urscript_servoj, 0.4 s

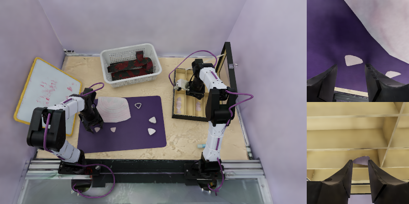R joints 5 122 99 -65 0 -81, 414 -306 66, 2 -1 -100, 100 -8 2, 26. L joints -5 90 45 -45 0 -40, 206 262 19, -2 -1 -100, 57 -82 0, 44. Camera -158 -18 990, 49 -2 -87, 3 -100 4
servoj([0.0876, 2.1345, 1.7314, -1.1284, 0.0026, -1.4120]) # right
rq_move(181) # right
servoj([-0.0872, 1.5760, 0.7940, -0.7896, 0.0000, -0.7048]) # left
rq_move(129) # left

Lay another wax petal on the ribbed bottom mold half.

servoj([0.0892, 2.1806, 1.6904, -1.0818, 0.0085, -1.4109]) # right
rq_move(198) # right
servoj([-0.0879, 1.5780, 0.7940, -0.7722, 0.0038, -0.6953]) # left
rq_move(128) # left
